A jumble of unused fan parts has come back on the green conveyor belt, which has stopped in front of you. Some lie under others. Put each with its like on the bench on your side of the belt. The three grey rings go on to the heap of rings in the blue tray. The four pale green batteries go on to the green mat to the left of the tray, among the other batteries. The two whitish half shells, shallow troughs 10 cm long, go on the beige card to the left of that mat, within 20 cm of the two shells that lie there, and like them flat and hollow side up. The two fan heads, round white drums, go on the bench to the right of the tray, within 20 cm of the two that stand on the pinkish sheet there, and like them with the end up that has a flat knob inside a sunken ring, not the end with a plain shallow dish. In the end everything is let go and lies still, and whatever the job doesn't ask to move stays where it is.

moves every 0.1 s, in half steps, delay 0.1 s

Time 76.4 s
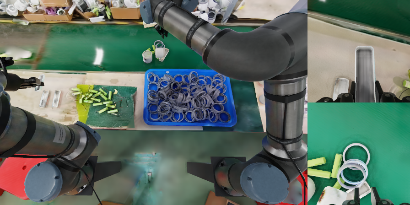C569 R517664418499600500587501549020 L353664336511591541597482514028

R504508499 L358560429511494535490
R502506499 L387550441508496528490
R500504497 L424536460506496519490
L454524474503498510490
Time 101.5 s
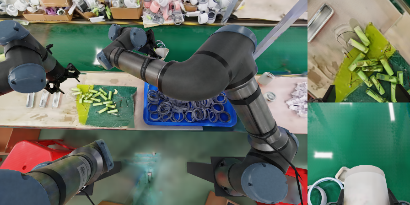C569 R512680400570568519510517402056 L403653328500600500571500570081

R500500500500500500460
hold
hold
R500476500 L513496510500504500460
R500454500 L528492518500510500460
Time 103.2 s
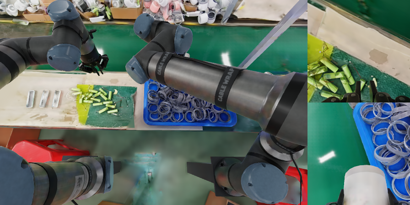C569 R539651367555581522469544416056 L436652349500600499591500541015

R677456365542546540490 L634518583500542500500
R681462370543546542490 L634520583500542500500
R686470376543546542490 L634520583500540500500
R689476379543546542490 L634522583500540500500
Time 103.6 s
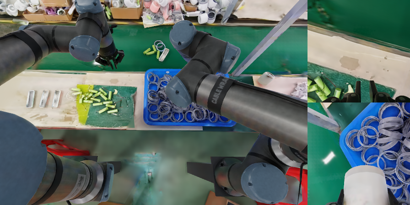C569 R560644350545585527446550433056 L452654358500600499597500524015

R692482387542546540490 L634522583500540500500
R696488391542546540490 L632522582500542500500
R699496397542546540490 L632524582498542501500
R701502400542546540490 L632524582498542501500
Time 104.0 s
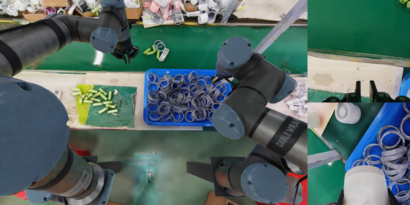C569 R584641337537586535426550454056 L468657368500600499600500507015

R703510409542546540490 L632526582498542501500
R706518412542548540490 L632526582500540500500
R707528419544546539490 L631528580500540500500
R709534425544546539490 L631528580500540500500
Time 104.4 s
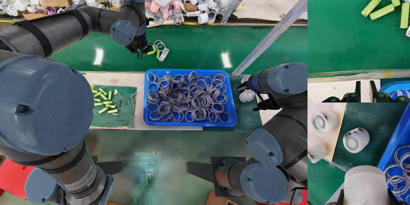C569 R608642326529585543412542478056 L484660378499600499599501490015

R708546433544546539490 L631528580498540501500
R708554439544546539490 L631530580498542501500
R704572447545546538490 L624530575498540501500
R701586453545546538490 L618530571498538501500
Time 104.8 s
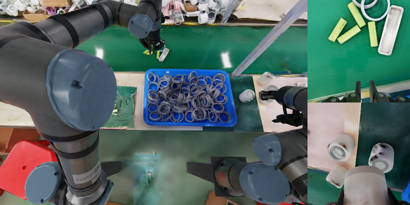C569 R633648318524581553404527503056 L499663388499600499596501473015

R679600461543542535490 L603528562500532500500
R660610466538540533490 L592526556500528500500
R629604472533534527490 L576522546500524500500
R597594478527528522490 L565520539499520498500
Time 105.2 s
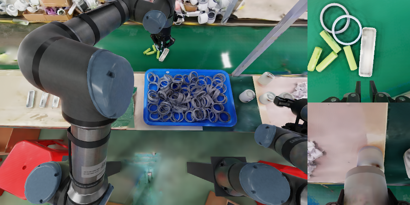C569 R654658314523575562403511523056 L512666396499600499592501460015

R562566487519518516490 L545516528499514498500
R536542490511512509490 L528512518500510500500
R519524494507506505490 L516508510
R510512499 L508504504
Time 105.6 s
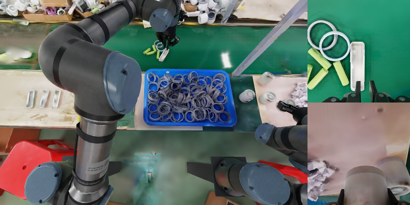C569 R663667312523571566405501532056 L518668400499600499589500454015

R504506502 L504504502
R503502503
hold
hold
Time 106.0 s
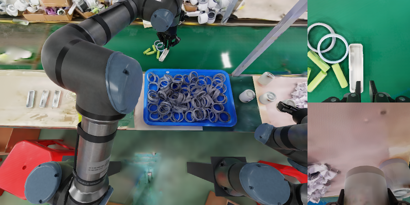C569 R664668312524571567406500533056 L519668400499600499588501453015

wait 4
R499516498 L498524501
R499534498 L500550503
R499542498 L500574503
R499548498 L498592501
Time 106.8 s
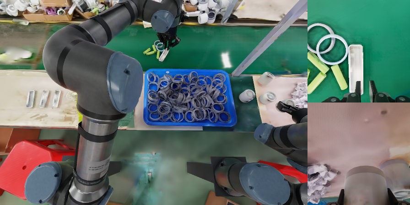C569 R664670312524571567406500533056 L519670400499600499588501453015

R499544498 L497588500
R499540498 L497578500
R499530498 L497564500
R499522498 L497552500
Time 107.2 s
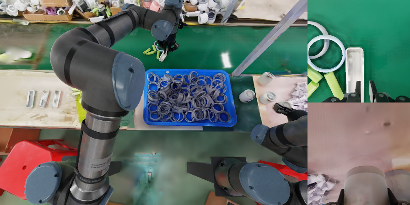C569 R664675312524571567406500533056 L519680400499600499588501453015

R500514497500500500515 L497538500
R502508499500500500515 L497526500
R502504499500500500515 L497516500501500502485
R500502500500500500515 L497510500501500502485
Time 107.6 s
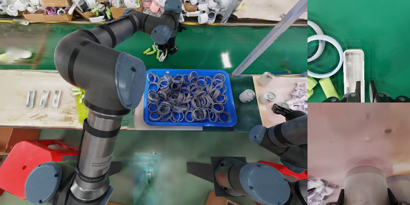C569 R664677312523571567406500533058 L519685400499600499588501453015

R500502500500500500512 L497506500501500502485
hold
L500502497498500501493
hold
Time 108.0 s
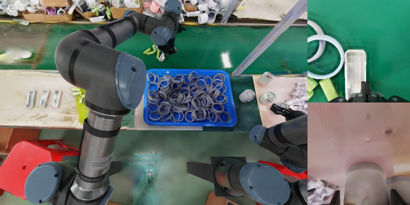C569 R664677312523571567406500533071 L519686401498600500588502453002

hold
hold
R500476500 L502476499
R500452500 L502452499
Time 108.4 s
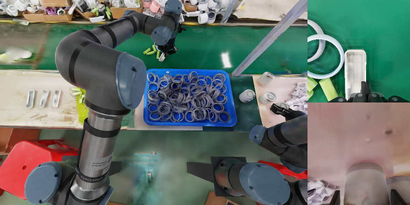C569 R664677312523571567406500533071 L519686400498600500588502453002

R499424498 L472438492500506500499
R497406500 L445426484502510499499
R471392496495490497500 L393430473502518499499
R444382495490480495500 L349444458500522497499
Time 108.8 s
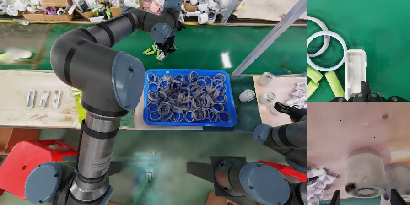C569 R664670312523571567406500533071 L516681399497600499587502451002

R398378497485468492500 L315454449500528497499
R358380497481458490500 L295460441500530497499
R324394505478452487460 L282468435502532499499
R300408512477448485460 L277472432502534499499
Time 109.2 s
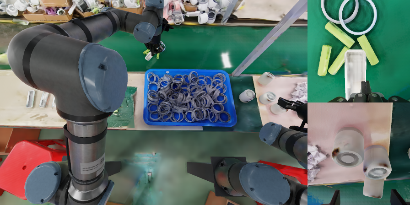C569 R654655313518574565403504522071 L496676394498600499582501442002

R287428524476446484460 L274476432502534499499
R280442535476446484490 L274478432502534499499
R279456549476446484467 L273480433502534499499
R279464561476446484482 L273482433502534499499
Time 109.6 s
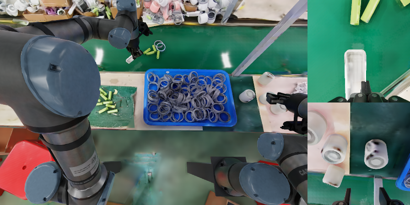C569 R629646316509579560401511499037 L469674386498600500573501431002

R281474573479446484493 L273484433500536497499
R283480584479446484493 L273486430500536497499
R288488596479446484500 L273486430499536498499
R290496605476444484500 L273488430500534500499
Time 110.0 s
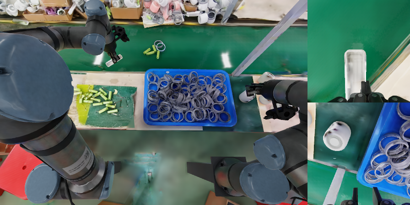C569 R603642325501584554404517475024 L441672378499600500562500421002

R295504617476444484500 L274488432500534500499
R298510624476444484500 L273490433502534499499
R303518633476444484500 L271492432502534499499
R308522639476446484500 L271494432502534499499
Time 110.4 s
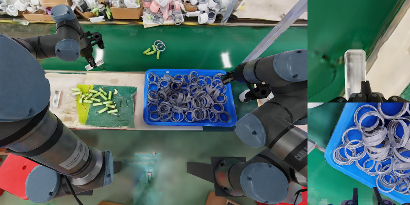C569 R578642339495589544414519453024 L414672370499600499550500413002

R316528648476446484500 L271494432502534499499
R323532653474446485500 L271496432502534499499
R331536662474446485500 L271498432502534499499
R337540667474444485500 L271500432502534499499
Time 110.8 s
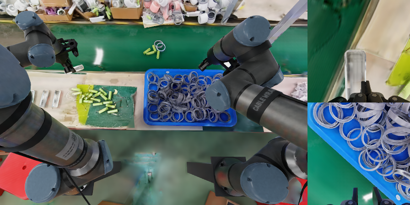C569 R556644356493594534428519433024 L386672361499600500537500407002

R347544672474444485500 L285502436502532499499
R355546678476444484500 L299504440500532500499
R364550683476446484500 L332508451500526500499
R374554688476446484500 L363508462500522500499
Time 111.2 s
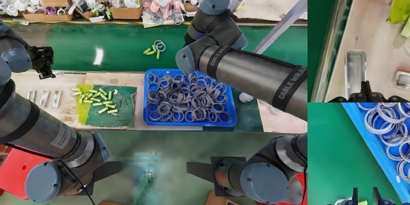C569 R537649377493597522447515416024 L360672354500600500524500403002

R386558694474446485500 L406506475500514500499
R396564699476446487500 L440502485500508500499
R412566687476448487500 L465500493
R426568676478452487500 L482498497
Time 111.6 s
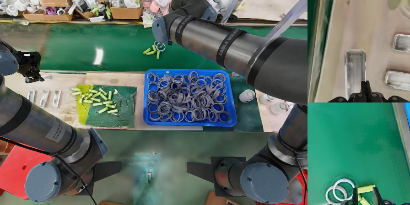C569 R523655400495599510468508406024 L348674350500600499517499401002

R446562643482460489500 L490496501
R460558613485468492500 L494496502
R476542573490478495500 L497496503
R487528543495488497500
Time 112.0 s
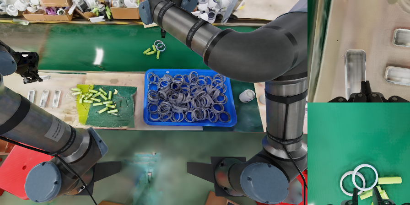C569 R515663419499600502486502401024 L346674349500600500516500401002

R494516524496494498500
R498508510
R501504504
hold
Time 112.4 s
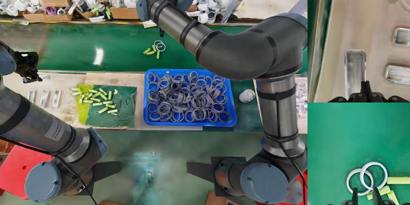C569 R513666423500600500490500401024 L346673350500600500516500401002

hold
hold
hold
hold
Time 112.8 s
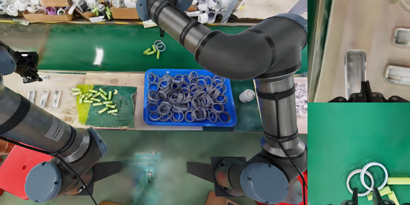C569 R514666423500600500490500401024 L346673350500600500517500401002

hold
R500518500 L500516500502500499499
R501538502 L500532500502500496499
R501562502 L500542500
R501584502 L500548497
R501582502 L500546497
R500576500 L500542497
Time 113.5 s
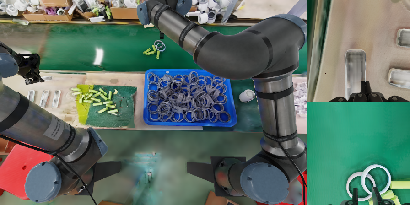C569 R514672423500600500490500401024 L346677350501600500516500401002

R500566500 L499532498
R500558500 L499522498
R500548500 L499516498499500498514
R502540499 L499510498499500498512
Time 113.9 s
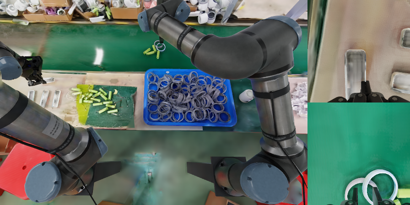C569 R514680423500600500490500401024 L346681350502600501516500401002

R502528499 L499508498499500498512
R502520499 L499504498500500500512
R500512500500502500476 L499502498500500500506
R500508500500502500476
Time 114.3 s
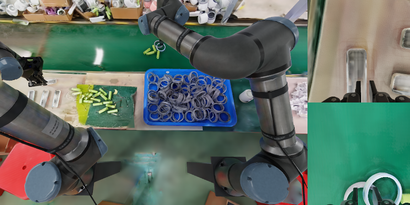C569 R514683423500600500490500401024 L346682350502600500516500401014

R500506500500502500476
R500504500
R500504500500500500490
R499502498500500500495
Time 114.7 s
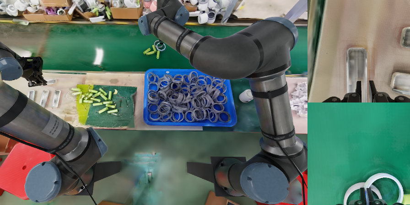C569 R514684423500600500489500401005 L346682350502600500516500401014

R500502497500500500495
R500502497500500500495
hold
hold
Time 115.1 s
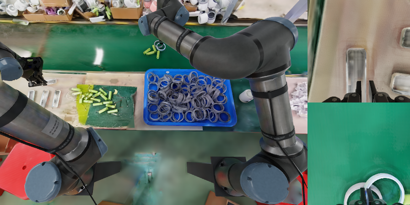C569 R514684424500600500489500401005 L346682349502600500516500401014

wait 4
R500476497 L501476502
R500452497 L501452502
R513432476499496498496 L537442513500492500516
R524412454500494500496 L572438526500484500516
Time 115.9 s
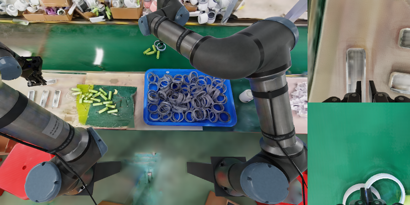C569 R514683423500600499489499401005 L346680349502600500517500401014

R547408410501488502496 L624448541500472500516
R569414368500484500496 L664456555500462500516
R586422338501482502496 L693464564500456500508
R597428315503480500496 L713472566500452500500
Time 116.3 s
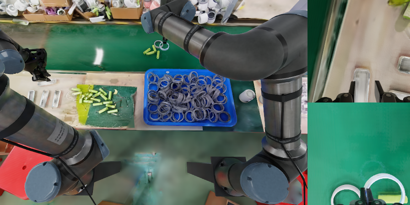C569 R519674414500600499492499400005 L359673354502600501526500404030

R604436301503478500496 L721478569500450500500
R607442296503478500496 L726482568500448500500
R609450292500476500496 L727484570500448500500
R611456291500476500496 L727484572500448500500
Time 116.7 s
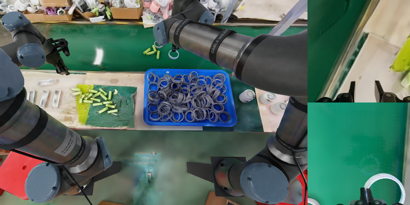C569 R531666391500600500501500400005 L385670362502600501546500411030

R606468300500478500496 L728486571498448501500
R601476310501480502496 L728490571497448500500
R584490342501482502496 L728492571497448500500
R569498371501486502496 L728494571498448501500
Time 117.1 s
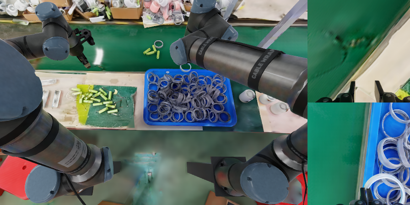C569 R544662367500600499510499400005 L412668371501600501564500423030

R546502411501490502496 L730496573500448500500
R527500445500494500496 L730496573500448500500
R514498470 L731498571500448500500
R507496486 L731500571498448501500
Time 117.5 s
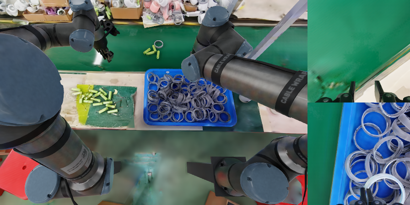C569 R551663354500600499514499401005 L439667380501600501579500439030

R503496495 L731502571498448501500
R500496497 L731504571498448501500
R500496500 L730506570498448501500
L730508570498448501500
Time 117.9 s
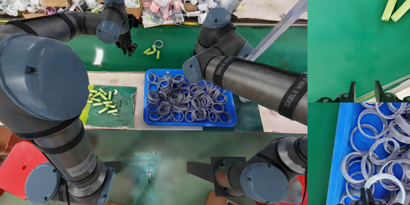C569 R551662353500600499514499401005 L466667389500600501590500457030

L716512566500452500500
L703514563500454500500
L669516551500462500500
L637518541500468500500
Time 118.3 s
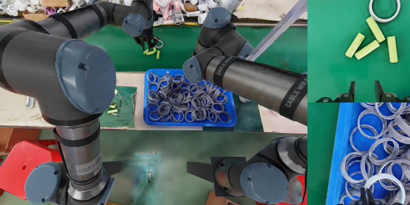C569 R551662353500600499515499401005 L492667397500600501597500477030

L593516526498480501500
L558512516497488500500
L531510508497494500500
L515508505
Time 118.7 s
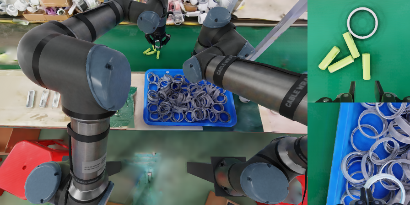C569 R551662353500600500515500401005 L505669401500600501599500487030

L507506502
L504506502
L503504500
hold
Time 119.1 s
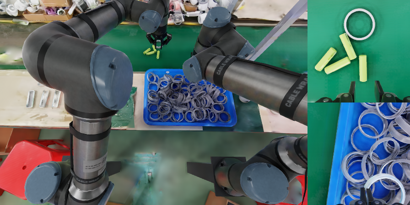C569 R551662353500600500515500401005 L507669402500600500599500488030

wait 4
R499514498 L497524500
R499530498 L497550500500498500500
R500538497 L497572500
R500544497 L497588500
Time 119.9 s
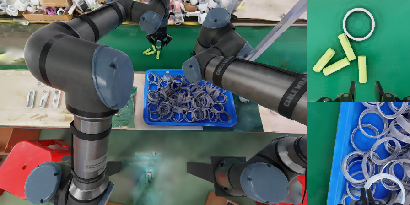C569 R551663354500600500515500401005 L507672402500600500599500488030

R500534497 L497582500
R502524499 L497574500
R502514499500498500516 L497560500
R502508499500498500516 L497550500
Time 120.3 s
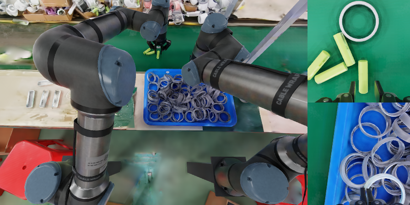C569 R551667353500600500515500401005 L507681402500600500599500488030

R502506499500498500516 L497536500
R502504499500500500516 L497524500
R502502499500500500505 L497516500500498500471
R500502500 L497510500500498500471
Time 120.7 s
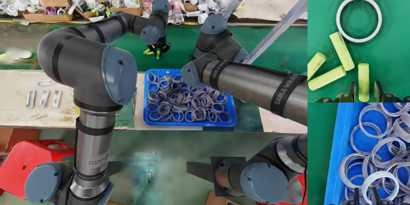C569 R551668353500600500515500401020 L507686402500600500599500488030

L499506498500500500471
hold
L500500500500500500480
L500498500498500501487
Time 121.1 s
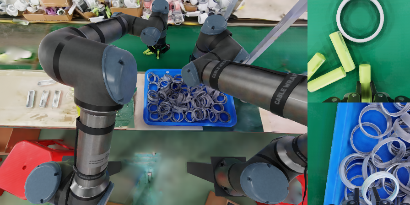C569 R551668353500600500515500401020 L507687402500600500599500489014

L500498500498500501487
R500480500 L500476500498500501487
R500462500 L500452500
R490450516500494500500 L491428487500498500490
R480442535500486500500 L481404474
